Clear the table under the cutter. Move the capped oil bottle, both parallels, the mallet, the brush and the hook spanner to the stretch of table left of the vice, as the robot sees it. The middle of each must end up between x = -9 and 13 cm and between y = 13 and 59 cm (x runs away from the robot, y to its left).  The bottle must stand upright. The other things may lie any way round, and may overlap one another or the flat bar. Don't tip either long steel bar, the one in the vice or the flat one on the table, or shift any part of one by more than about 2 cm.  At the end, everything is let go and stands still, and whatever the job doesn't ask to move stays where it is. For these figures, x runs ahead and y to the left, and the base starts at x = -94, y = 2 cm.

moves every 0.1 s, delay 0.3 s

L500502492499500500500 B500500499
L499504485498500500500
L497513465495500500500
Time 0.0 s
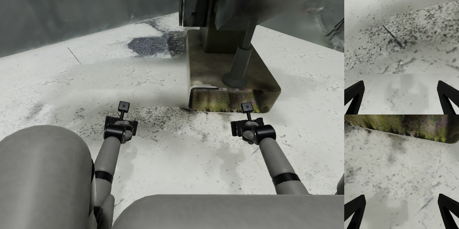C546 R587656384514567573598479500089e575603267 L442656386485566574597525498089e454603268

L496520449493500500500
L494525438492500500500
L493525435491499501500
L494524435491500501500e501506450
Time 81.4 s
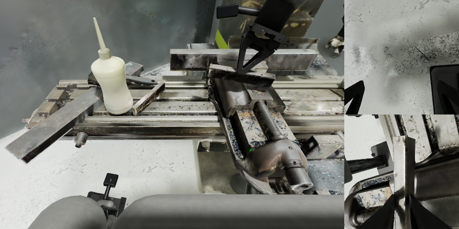C545 R539555340469593482524526594018e594493275 L439682308484587547597523490089e454601212

R456505503506469501490
R457507504506470502490
R457508505506470503490
R457509505506470504490
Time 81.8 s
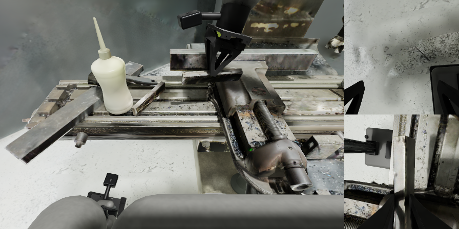C545 R523558341478595479482517597018e588495283 L439682308484587547597523490089e454601212

R457511505505470504490
R458513504504471504490
R459514504504472505490
R466520503503478504490
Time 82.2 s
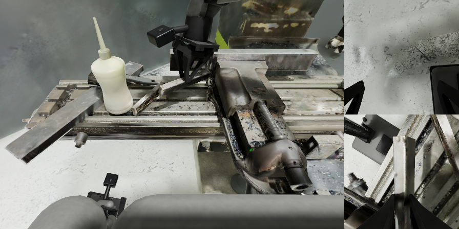C545 R508564343483596479443508582018e582500293 L439682308484587547597523490089e454601212

R473524502502484504490e479513514
R485523501501492502490e485507508
R492518501501497501490
R494509502
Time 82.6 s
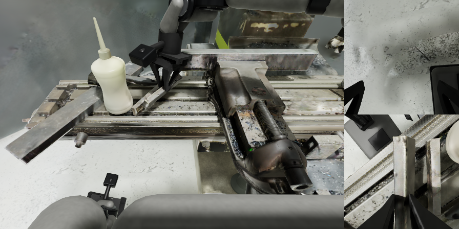C545 R495573344486596477419502558018e575509301 L439682308484587547597523490089e454601212

R496506503
R497501502
R496497502
R496494502
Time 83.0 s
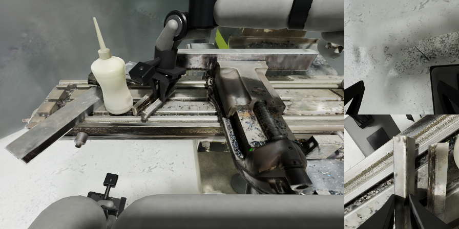C545 R493582344486596476416502555018e572512304 L439682308484587547597523490089e454601212

R496494502
R496494502
R496494502
R496494501
R497494502
R498495501
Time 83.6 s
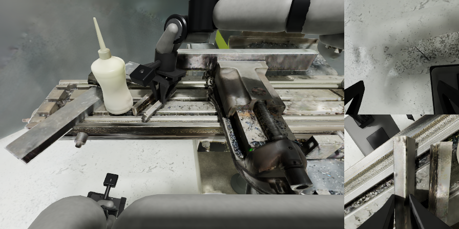C545 R493583344486596476416501554018e572513304 L439682308484587547597523490089e454601212

R499496501
R500498500
hold
R500498500
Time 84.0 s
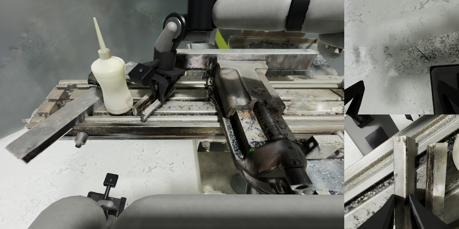C545 R492583345486596477416501554018e571513304 L439682308484587547597523490089e454601212

R499498500
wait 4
R501500500498501497490
R501501499496501494490
R502503498493500491490
R502504498491500490490
R501504498492501492490
R500505497493501493490e479496501
